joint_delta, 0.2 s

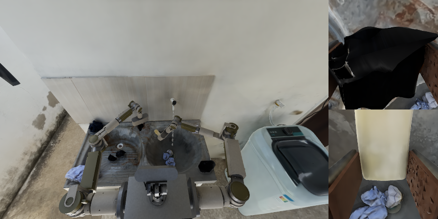R joints -6 74 -79 78 63 17, 546 -27 76, 29 31 -91, 75 -67 1, 36. L joints 0 85 -45 100 -86 114, 653 166 103, 18 9 -98, 44 -90 0, 59. Camera -111 -14 1163, 68 -4 -74, -5 -100 1

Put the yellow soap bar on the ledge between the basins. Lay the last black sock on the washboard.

R500500500500500500497 L499497498496501499497
